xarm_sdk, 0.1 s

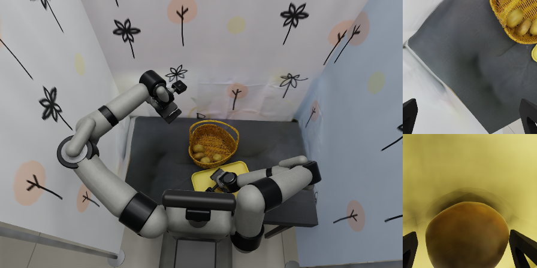R 244 -116 30, 11 -14 -98, 71 70 -2, 82. L 395 161 418, 29 0 -96, -63 -75 -19, 89. Camera -157 -1 1197, 51 1 -86, 7 -100 2
right.set_servo_cartesian([243.8, -116.4, 29.5, -178.9, 10.2, 134.8])
right.set_gripper_position(774)
left.set_servo_cartesian([395.4, 160.8, 418.3, -169.0, -12.6, -42.3])
left.set_gripper_position(842)

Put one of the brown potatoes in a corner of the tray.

right.set_servo_cartesian([241.4, -112.8, 54.5, -178.9, 10.3, 134.8])
right.set_gripper_position(784)
left.set_servo_cartesian([391.2, 144.0, 397.5, -168.4, -12.8, -47.4])
left.set_gripper_position(594)
